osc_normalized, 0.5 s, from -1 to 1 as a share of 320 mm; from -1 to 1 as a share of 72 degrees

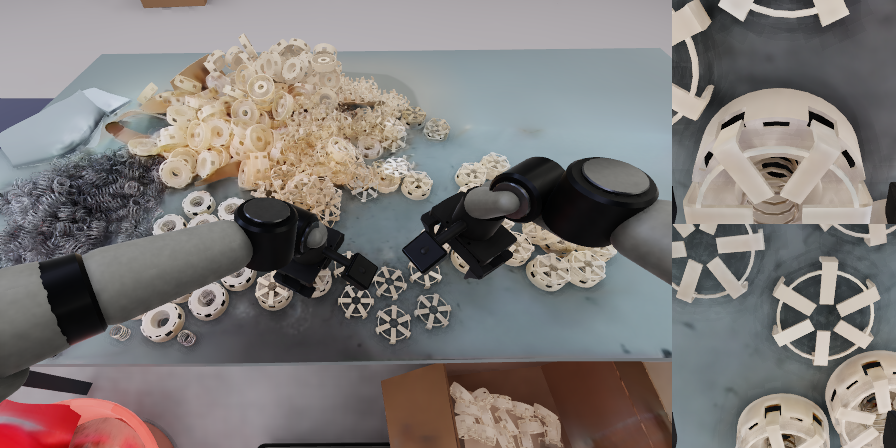R 461 -190 104, -1 1 -100, 85 52 0, 74. L 467 40 34, 0 0 -100, -88 47 0, 76. Camera 228 0 538, 57 -1 -82, -2 -100 0

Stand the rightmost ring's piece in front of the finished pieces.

[0.005, 0.036, 0.004, -0.002, -0.003, -0.001, -0.66, -0.032, 0.062, 0.128, -0.002, -0.001, -0.002, -0.75]
